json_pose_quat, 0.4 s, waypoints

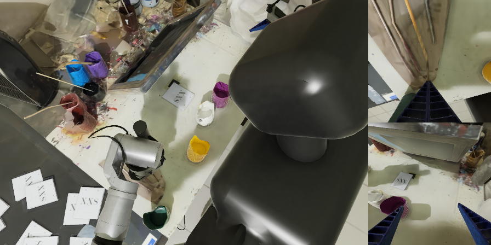R 244 -421 240, 77 30 -57, 37 -93 -1, 103. L 274 151 86, 0 0 -100, -34 -94 0, 2. Camera 101 195 958, 20 -29 -94, -82 -58 0
{"right": {"position": [0.244, -0.421, 0.240], "rotation": [0.089, -0.870, -0.164, -0.456], "gripper": 0.103}, "left": {"position": [0.274, 0.151, 0.086], "rotation": [0.001, -0.985, 0.174, 0.000], "gripper": 0.002}}

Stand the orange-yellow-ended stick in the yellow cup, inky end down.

{"left": {"position": [0.206, 0.115, 0.185], "rotation": [-0.089, -0.951, 0.252, 0.153], "gripper": 0.000}}
